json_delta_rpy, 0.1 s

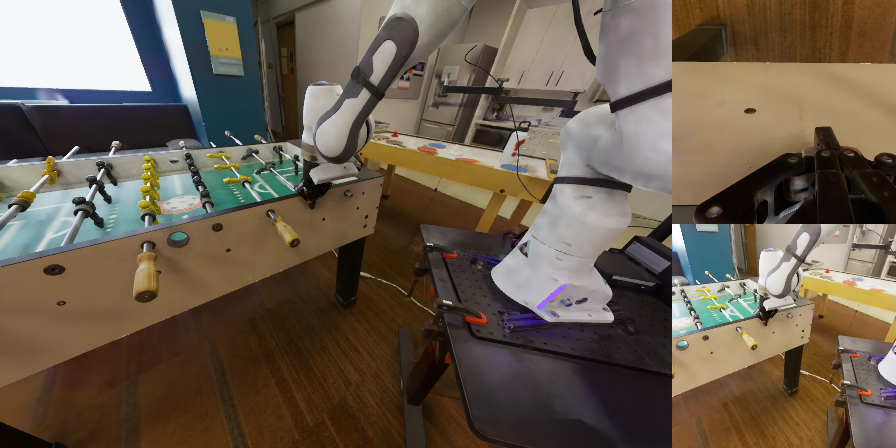R 582 -182 76, 12 -12 -99, 71 71 1, 0. Camera 415 423 415, 11 -83 -55, -98 -17 5

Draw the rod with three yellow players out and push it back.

{"arm": {"position": {"x": 4.6, "y": 21.9, "z": 13.2}, "rotation": {"roll": 0.7, "pitch": 0.5, "yaw": -0.1}, "grip": 0.46}}
